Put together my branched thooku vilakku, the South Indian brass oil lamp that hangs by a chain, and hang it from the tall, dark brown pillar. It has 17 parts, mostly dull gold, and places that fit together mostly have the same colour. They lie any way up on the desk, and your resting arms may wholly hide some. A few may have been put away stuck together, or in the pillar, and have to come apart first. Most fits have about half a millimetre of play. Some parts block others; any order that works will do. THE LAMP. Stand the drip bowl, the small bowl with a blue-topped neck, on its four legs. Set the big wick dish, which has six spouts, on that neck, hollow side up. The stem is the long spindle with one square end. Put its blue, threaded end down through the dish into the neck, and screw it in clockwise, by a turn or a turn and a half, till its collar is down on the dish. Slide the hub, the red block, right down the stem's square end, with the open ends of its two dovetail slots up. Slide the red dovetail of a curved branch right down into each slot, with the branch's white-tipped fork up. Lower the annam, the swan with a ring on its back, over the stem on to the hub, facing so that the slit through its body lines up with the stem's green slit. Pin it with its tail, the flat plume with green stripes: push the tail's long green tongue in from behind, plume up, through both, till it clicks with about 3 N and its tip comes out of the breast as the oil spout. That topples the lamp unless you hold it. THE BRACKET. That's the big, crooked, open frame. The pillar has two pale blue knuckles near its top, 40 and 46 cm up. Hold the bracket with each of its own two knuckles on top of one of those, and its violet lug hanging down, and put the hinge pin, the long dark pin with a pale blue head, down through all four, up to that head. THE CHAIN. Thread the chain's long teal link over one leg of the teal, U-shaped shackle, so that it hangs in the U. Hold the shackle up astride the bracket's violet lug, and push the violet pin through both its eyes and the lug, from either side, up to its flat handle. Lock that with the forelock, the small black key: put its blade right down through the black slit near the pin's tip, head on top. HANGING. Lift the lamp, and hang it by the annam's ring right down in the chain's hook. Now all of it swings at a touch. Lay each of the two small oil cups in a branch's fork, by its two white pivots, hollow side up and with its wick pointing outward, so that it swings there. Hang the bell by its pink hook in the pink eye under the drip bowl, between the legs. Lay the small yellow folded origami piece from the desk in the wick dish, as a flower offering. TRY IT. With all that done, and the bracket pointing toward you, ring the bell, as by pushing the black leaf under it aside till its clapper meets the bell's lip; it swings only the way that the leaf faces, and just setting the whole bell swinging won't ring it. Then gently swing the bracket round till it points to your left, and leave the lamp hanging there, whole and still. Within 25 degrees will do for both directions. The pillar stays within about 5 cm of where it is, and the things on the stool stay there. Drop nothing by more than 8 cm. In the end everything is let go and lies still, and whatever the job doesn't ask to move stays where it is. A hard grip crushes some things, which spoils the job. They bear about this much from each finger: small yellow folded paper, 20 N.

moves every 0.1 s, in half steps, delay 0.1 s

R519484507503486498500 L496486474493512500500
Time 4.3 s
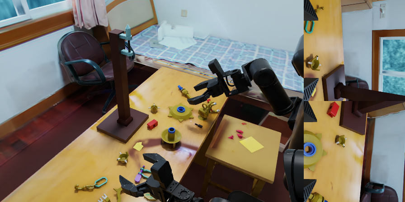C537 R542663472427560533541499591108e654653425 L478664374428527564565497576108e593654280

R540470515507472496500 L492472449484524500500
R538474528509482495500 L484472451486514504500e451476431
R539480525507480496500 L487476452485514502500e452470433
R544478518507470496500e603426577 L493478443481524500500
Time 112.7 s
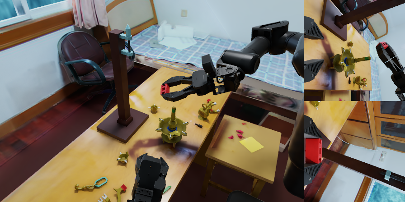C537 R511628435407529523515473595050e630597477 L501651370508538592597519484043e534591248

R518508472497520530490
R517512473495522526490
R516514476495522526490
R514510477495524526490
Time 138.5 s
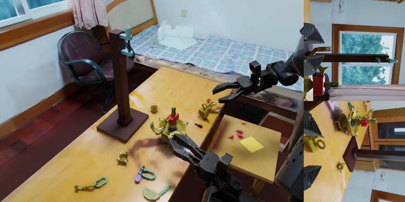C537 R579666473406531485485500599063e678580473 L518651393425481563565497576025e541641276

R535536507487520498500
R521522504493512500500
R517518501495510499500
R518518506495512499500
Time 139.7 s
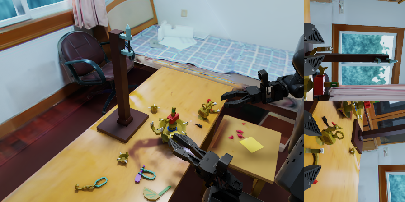C537 R588674476405531500504511599063e680586471 L518651393425481563565497576025e541641276

R502504499
hold
hold
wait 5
R487504498500502500481
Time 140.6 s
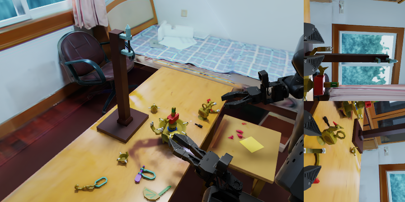C537 R588675476405531501504511599061e680587471 L518651393425481563565497576025e541641276

R474506500500502500481
R461504498501502502471
R459502502501502502480
R471500499501500502487
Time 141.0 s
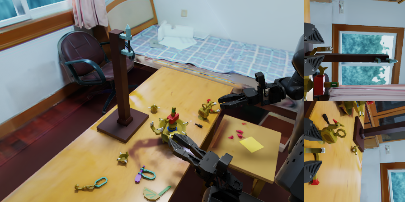C537 R583677476405532502506511599033e680589471 L518651393425481563565497576025e541641276

R476498503501500502495
R478502502
R476500503
R479500501
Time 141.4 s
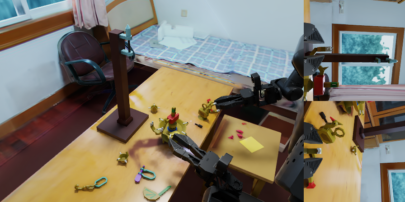C537 R579678476405532502506511599030e680591471 L518651393425481563565497576025e541641276

R482498502
R482500502
R480500503
R483500503
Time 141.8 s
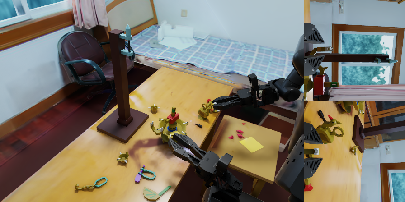C537 R576679476405532502506511599030e680593471 L518651393425481563565497576025e541641276

R490498504501502502471
R495496503501500502471
R496496500501500502480
R497498502500500500488
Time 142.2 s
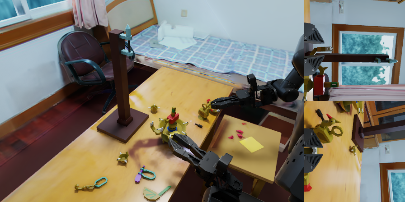C537 R576679476405531503506511599013e679594471 L518651393425481563565497576025e541641276

R497496502500500500488
R498496501501500502488
hold
hold
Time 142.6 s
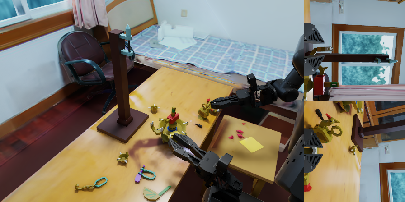C537 R575679476405531503506511599013e679591471 L518651393425481563565497576025e541641276

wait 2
R500460500
R499420498502498499490
R497418495510484496490
R495438491517470494490
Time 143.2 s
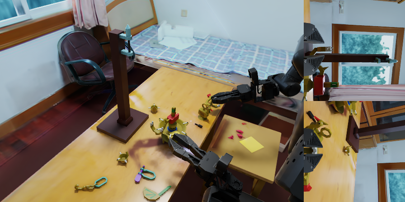C537 R575667475405531499502508600013e678583472 L518651393425481563565497576025e541641276

R492456495522466494490
R491468494522468494490
R492478495522468494490
R491480496522466494490
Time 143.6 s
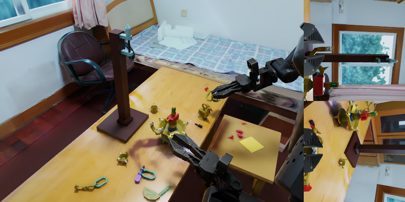C537 R573661473409537481477494597013e676572473 L518651393425481563565497576025e541641276

R492482498523466495490
R492480498523468495490
R492482498522468494490
R489480497523468495490
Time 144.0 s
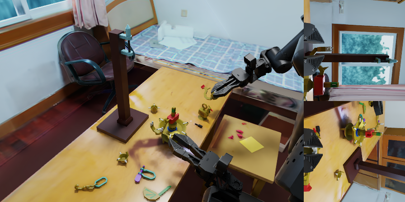C537 R572658471418545465453482586013e675568473 L518651393425481563565497576025e541641276

R489482497523468495490
R489482497522468494490
R489480497523468495490
R489480497521466496490
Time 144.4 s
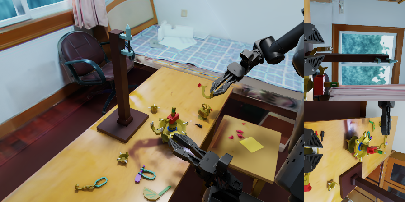C537 R571655469432557453430471566013e674568473 L518651393425481563565497576025e541641276

R489480497521466496490
R486480497521468496490
R485480495521468496490
R485480495521468496490
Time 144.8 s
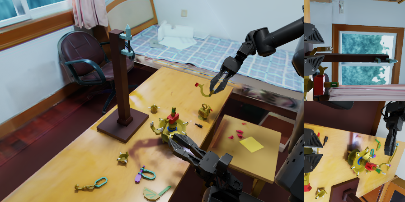C537 R570652467446566448417467545013e673571474 L518651393425481563565497576025e541641276

R484480493521468496490
R483480492520468497490
R481480488520468497490
R476478487518470498490
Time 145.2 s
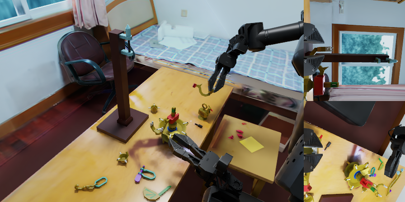C537 R569651466464577448407468517013e671585475 L518651393425481563565497576025e541641276

R465468481517468501490
R463468478518468503490
R464474475519468500490e429536510
R468480475520466497490
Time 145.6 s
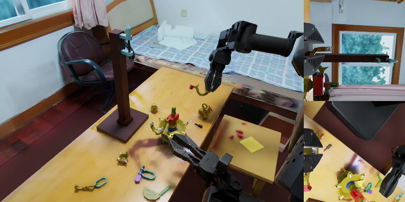C537 R564647461478585452405470491013e661604475 L518651393425481563565497576025e541641276

R466482471521464496490
R461484467520466497490e419504510
R458486462520466497490e423470516
R462488465522466494490
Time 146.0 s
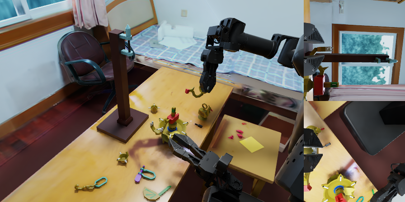C537 R557644454493592462411477460013e643604477 L518651393425481563565497576025e541641276

R459486459524466493490
R455488457522464494490
R472492477514478496490
R477494481512482497490
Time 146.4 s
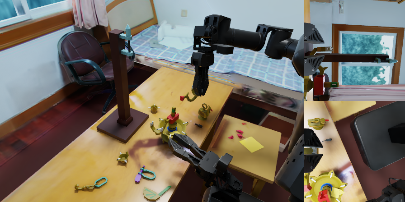C537 R550642447503596473420486441013e629595478 L518651393425481563565497576025e541641276

R475496478514480496490e449458496
R473494472514478496490
R486494488508488498490
R489506490505492497490
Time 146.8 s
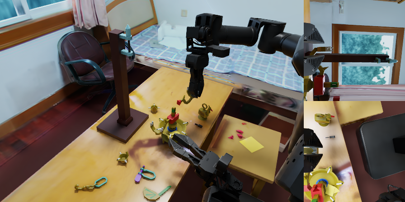C537 R546641443507598480427492432013e622590477 L518651393425481563565497576025e541641276

R490514492505492497490e479474496
R491516489506492499490e479468496
R493510497506494499490
R494510494505494497490
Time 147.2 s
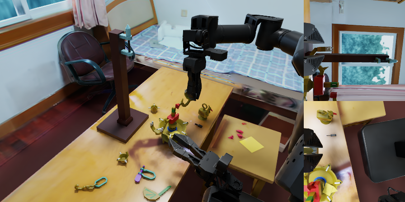C537 R544644441509598484431495428013e617586476 L518651393425481563565497576025e541641276

R494512494505494497490
R494512494504494500490e484470496
R495510496503496498490e488462496
R500502504
